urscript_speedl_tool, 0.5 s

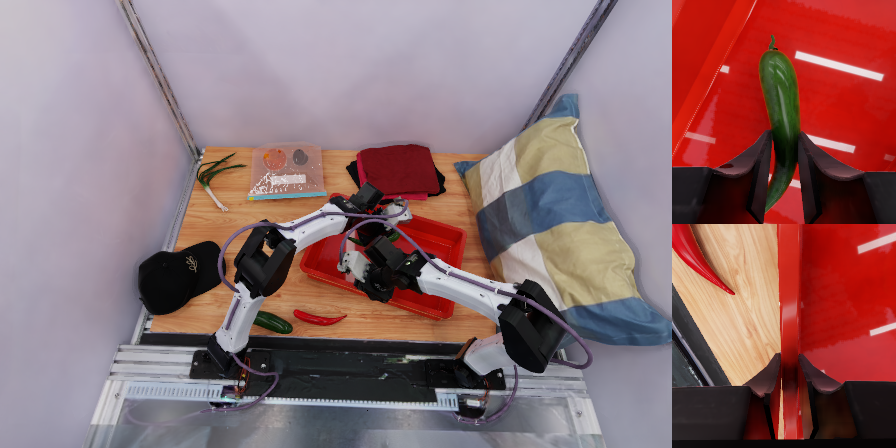R 109 925 352, -43 89 14, 34 1 94, 13. L 133 925 516, 61 78 12, 22 -2 -98, 23. Camera 995, 1 85 53, 100 -1 0

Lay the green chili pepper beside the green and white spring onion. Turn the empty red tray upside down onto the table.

speedl(in_tool([0.000, 0.000, 0.001, 0.00, 0.00, 0.00]), a=5) # right
rq_move(255) # right
speedl(in_tool([0.004, 0.001, -0.002, 0.01, 0.00, 0.00]), a=5) # left
rq_move(255) # left
